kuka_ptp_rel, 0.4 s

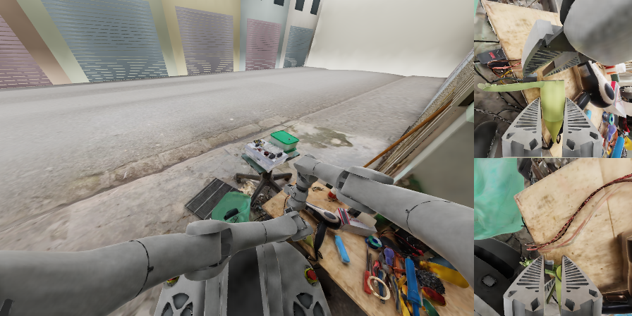R joints 3 -27 -71 -38 38 -75 37, 426 -291 29, -23 10 -97, 28 -95 -17, 42. L joints 18 -16 86 -49 -116 -4 40, 361 -345 38, 28 -46 -84, 19 -83 52, 60. Base. Camera 43 24 808, 78 -1 -62, 0 -100 1

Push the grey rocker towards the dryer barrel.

R: PTP_REL {A1 -0.14, A2 0.38, A3 0.96, A4 0.53, A5 -2.42, A6 -0.11, A7 0.95}
R: GRIP(62.2)
L: PTP_REL {A1 0.00, A2 -0.01, A3 0.00, A4 0.00, A5 0.06, A6 -0.02, A7 0.10}
L: GRIP(54.1)
